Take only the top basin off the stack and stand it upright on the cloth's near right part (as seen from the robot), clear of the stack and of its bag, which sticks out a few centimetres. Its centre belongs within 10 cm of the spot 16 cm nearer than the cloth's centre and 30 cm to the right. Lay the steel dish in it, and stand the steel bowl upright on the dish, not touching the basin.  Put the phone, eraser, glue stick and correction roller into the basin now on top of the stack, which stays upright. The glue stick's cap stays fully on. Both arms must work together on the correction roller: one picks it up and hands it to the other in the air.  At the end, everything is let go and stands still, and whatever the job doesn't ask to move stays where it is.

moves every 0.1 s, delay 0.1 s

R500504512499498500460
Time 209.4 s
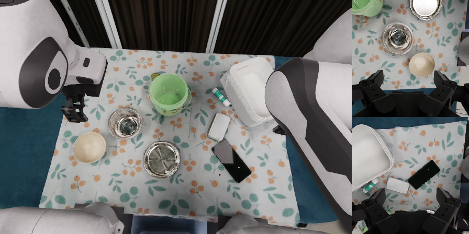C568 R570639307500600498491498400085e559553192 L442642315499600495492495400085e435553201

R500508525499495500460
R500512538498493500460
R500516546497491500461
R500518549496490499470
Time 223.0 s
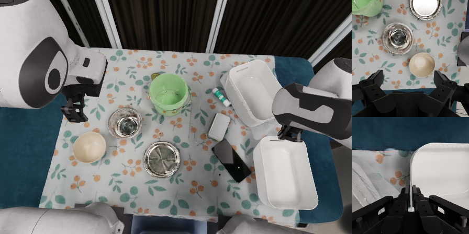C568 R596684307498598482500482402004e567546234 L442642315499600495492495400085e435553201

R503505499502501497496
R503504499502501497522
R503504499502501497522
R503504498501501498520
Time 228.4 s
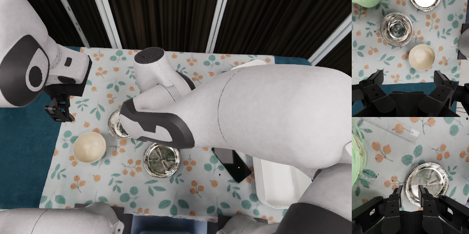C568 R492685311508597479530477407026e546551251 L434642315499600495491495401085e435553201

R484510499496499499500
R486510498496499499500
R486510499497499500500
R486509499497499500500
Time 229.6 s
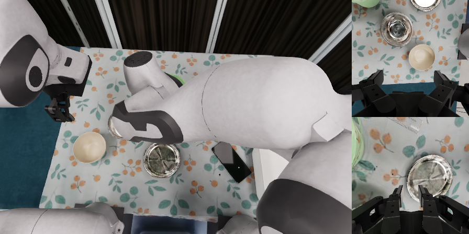C568 R487690310509597476531475408026e543553256 L434642315499600495491495401085e435553201

R495502501
R499501501
hold
R502499500
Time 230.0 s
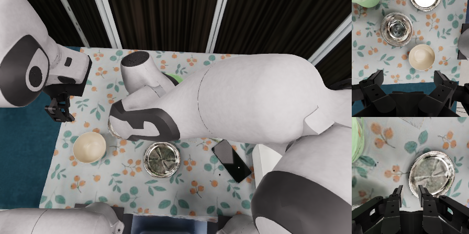C568 R485691310508597476531474409026e543554258 L434642315499600495491495401085e435553201

R502499499
R502498499
R501498498
R501498499
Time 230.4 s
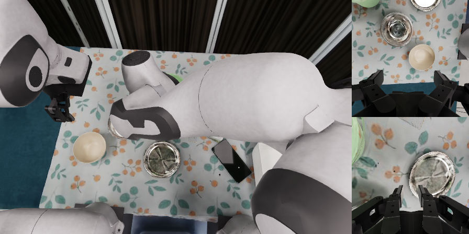C568 R485691311508597475531474409026e543555258 L434642315499600495491495401085e435553201

R501499499
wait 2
R501510497
R502521495
R502533492
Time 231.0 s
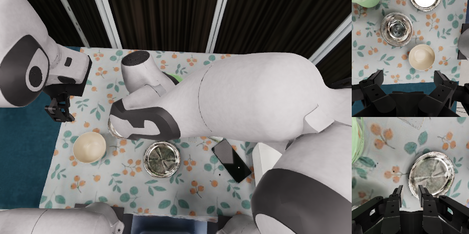C568 R485691310509596475531473409026e543555259 L434642315499600495491495401085e435553201

R502541490
R502540490
R501535491
R500526494
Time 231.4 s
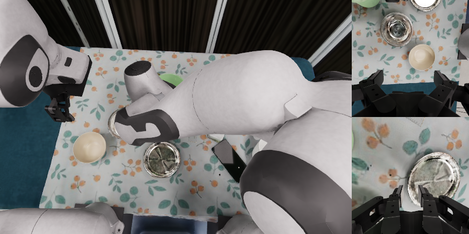C568 R486700308509596474532472409026e541557263 L434642315499600495491495401085e435553201

R500519496
R500514498
R501512498
R501510498
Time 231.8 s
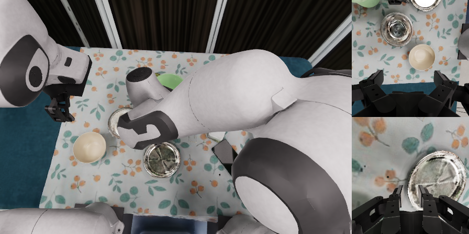C568 R486704307509596473532472409026e540559266 L434642315499600495491495400085e435553201

R501509498
R501508499
R501507499
R502507499
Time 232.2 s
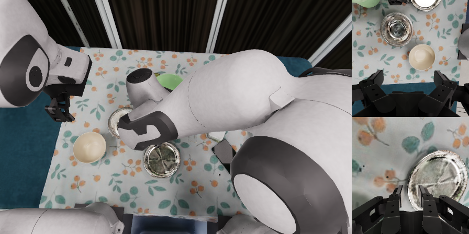C568 R486705307509596473532472409026e540560267 L434642315499600495491495401085e435553201

R502507499
R502506499
R501504499
R500501500501500500473
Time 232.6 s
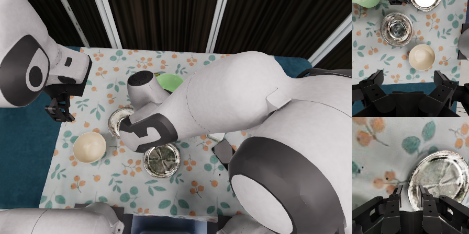C568 R486707306509596475531473409026e539560267 L434642315499600495491495401085e435553201

R500500500500500500473
R500499501500500500477
R500499501500500500486
R500499500500500500493
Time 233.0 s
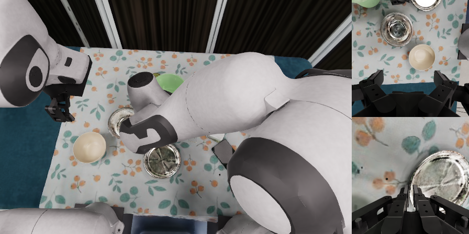C568 R486707306509597475531474409007e539560267 L434642315499600495491495401085e435553201

R500499500500500500493
R500491500500500500493
R500482500
R500467500
R501452499
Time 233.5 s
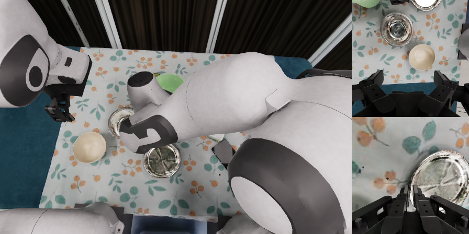C568 R486706307509597476531474408007e540559265 L434642315499600495491495401085e435553201

R500435498
R499423496
R500417495
R500415495498499502495
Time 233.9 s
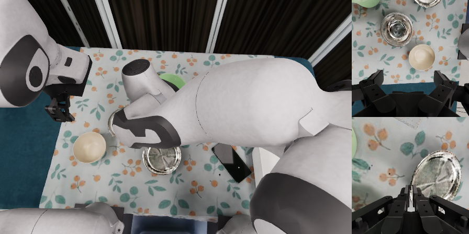C568 R486691308510597477530475408005e543554256 L434642315499600495491495401085e435553201

R500421494497498502495
R500428494497498502495
R499451493497498502495
R499471493496498502495
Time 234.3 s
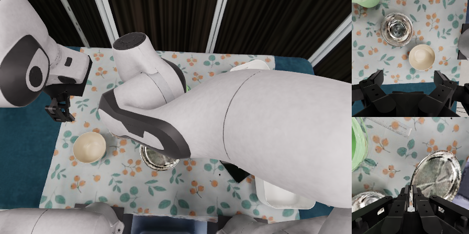C568 R487669308510597478530476407005e548548243 L434642315499600495492495400085e435553201

R498487493496498502495
R498495493495499502495
R497496494495499502495
R497496494495499502495
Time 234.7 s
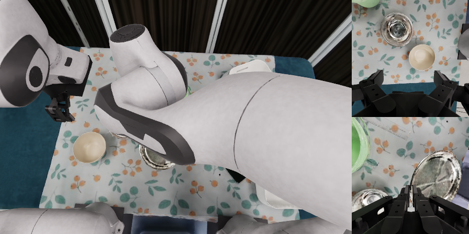C568 R487665308510597478530476408005e549548240 L434642315499600495492495400085e435553201

R497496496497499502495
R497496498
R498497500
R499498500
